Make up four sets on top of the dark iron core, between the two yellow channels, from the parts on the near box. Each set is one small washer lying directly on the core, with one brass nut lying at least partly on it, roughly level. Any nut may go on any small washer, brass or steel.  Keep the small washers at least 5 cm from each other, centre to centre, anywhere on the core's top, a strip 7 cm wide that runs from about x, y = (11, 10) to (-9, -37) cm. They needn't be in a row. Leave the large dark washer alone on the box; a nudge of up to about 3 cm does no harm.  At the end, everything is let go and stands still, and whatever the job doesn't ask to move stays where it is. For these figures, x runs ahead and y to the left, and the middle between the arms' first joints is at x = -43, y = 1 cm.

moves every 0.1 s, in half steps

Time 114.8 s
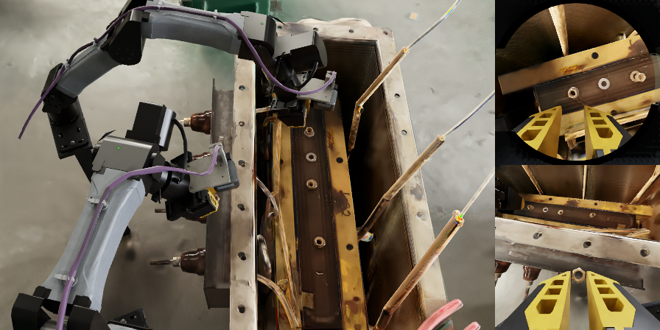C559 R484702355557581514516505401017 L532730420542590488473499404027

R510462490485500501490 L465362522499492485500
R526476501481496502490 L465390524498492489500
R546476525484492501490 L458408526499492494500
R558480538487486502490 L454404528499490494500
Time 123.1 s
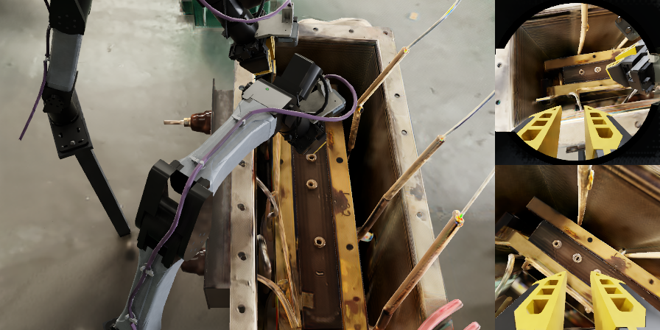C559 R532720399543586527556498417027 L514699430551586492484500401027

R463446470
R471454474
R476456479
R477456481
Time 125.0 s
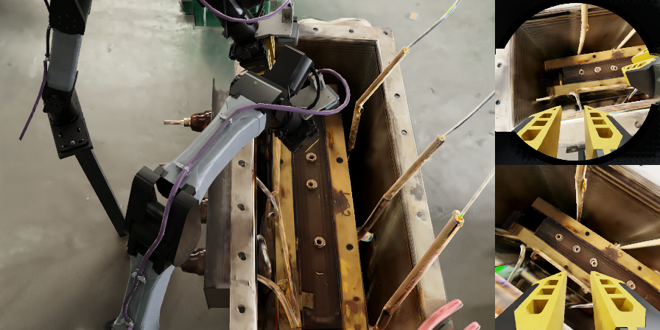C559 R527711395542587526555498417027 L514699430551586492484500401027

R502506502
hold
hold
hold
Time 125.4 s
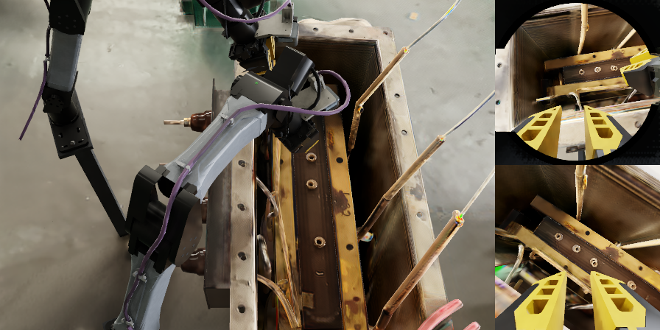C559 R527713395542587526555498417027 L514699430551586492484500401027

hold
hold
hold
hold
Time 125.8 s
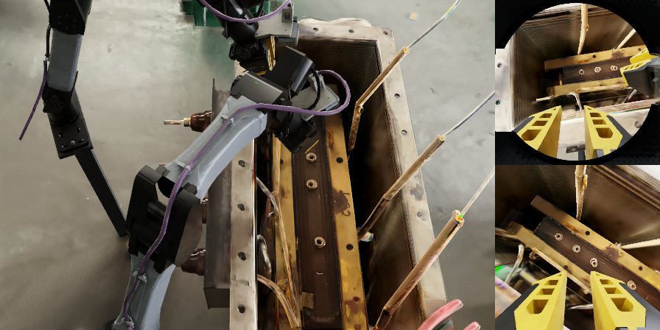C559 R527713395542587526555498417027 L514699430551586492484500401027

hold
hold
hold
hold
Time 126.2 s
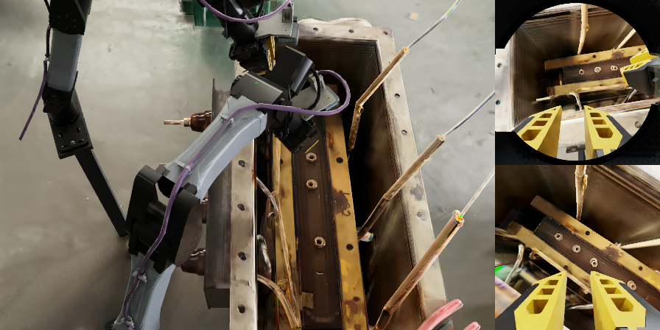C559 R527713395542587526555498417027 L514699430551586492484500401027

hold
hold
hold
hold
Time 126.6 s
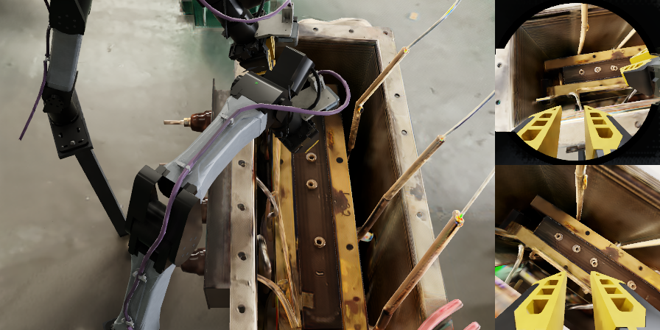C559 R527713395542587526555498417027 L514699430551586492484500401027

done
